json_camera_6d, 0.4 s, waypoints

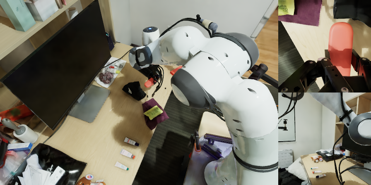R 80 -73 1053, 8 63 77, -67 -54 51, 39. Camera 921, 0 -57 -82
{"arm": {"position": [0.080, -0.073, 1.053], "rotation": [-0.741, 0.558, -0.373, -0.666, -0.543, 0.512], "gripper": 0.039}}

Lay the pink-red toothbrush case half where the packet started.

{"arm": {"position": [-0.027, 0.030, 0.966], "rotation": [-0.951, 0.255, -0.177, -0.308, -0.704, 0.640], "gripper": 0.000}}
